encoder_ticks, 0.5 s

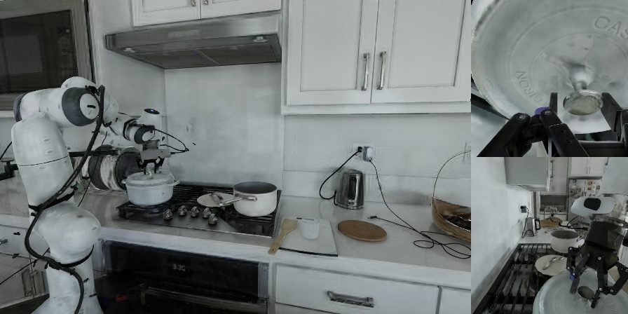R joints 24 -7 24 -123 26 133 -54, 359 480 195, 3 43 -90, -100 7 -1, 47. Camera 52 -815 476, 54 83 -16, 84 -55 -1
2319,1963,2321,652,2343,3566,1432,47

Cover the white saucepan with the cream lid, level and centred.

2319,1965,2320,649,2338,3561,1431,87
